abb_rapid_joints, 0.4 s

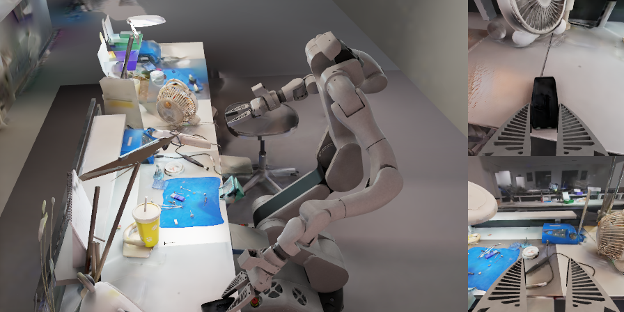R joints -144 4 8 -166 5 -25 8, 350 -247 200, 92 3 -39, 2 -100 -3, 81. L joints 106 47 -39 -102 -49 49 -9, 436 620 30, 66 11 -74, 17 -98 0, 50. Camera 516 1569 1246, -8 -82 -56, -99 10 0
T_ROB_R: MoveAbsJ [-143.8,4.4,7.5,-166.1,4.6,-25.3,7.6], vmax, fine, tool0;
T_ROB_R: g_MoveTo 80.6;
T_ROB_L: MoveAbsJ [105.5,46.5,-39.0,-101.7,-48.9,49.4,-9.4], vmax, fine, tool0;
T_ROB_L: g_MoveTo 50.1;

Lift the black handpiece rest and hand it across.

T_ROB_R: MoveAbsJ [-143.2,3.6,9.0,-166.4,5.1,-26.6,9.2], vmax, fine, tool0;
T_ROB_R: g_MoveTo 82.2;
T_ROB_L: MoveAbsJ [105.9,46.1,-40.5,-103.4,-49.7,51.3,-8.3], vmax, fine, tool0;
T_ROB_L: g_MoveTo 45.7;
